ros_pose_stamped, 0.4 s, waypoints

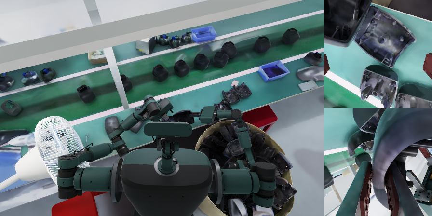R 454 -176 151, 16 91 -39, -80 35 49, 11. L 421 -3 183, 9 -34 -93, -59 73 -33, 86. Camera -103 18 1305, 46 0 -89, 2 -100 0
right_pose: {position: {x: 0.4536, y: -0.1758, z: 0.1514}, orientation: {x: -0.337, y: 0.762, z: 0.459, w: 0.308}}
right_gripper: {position: 0.0109}
left_pose: {position: {x: 0.4212, y: -0.0026, z: 0.1829}, orientation: {x: 0.317, y: -0.931, z: 0.180, w: 0.012}}
left_gripper: {position: 0.0860}

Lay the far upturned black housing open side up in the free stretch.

right_pose: {position: {x: 0.4537, y: -0.1758, z: 0.1514}, orientation: {x: -0.337, y: 0.763, z: 0.459, w: 0.307}}
right_gripper: {position: 0.0000}
left_pose: {position: {x: 0.3917, y: -0.0489, z: 0.1813}, orientation: {x: 0.075, y: -0.984, z: 0.162, w: -0.011}}
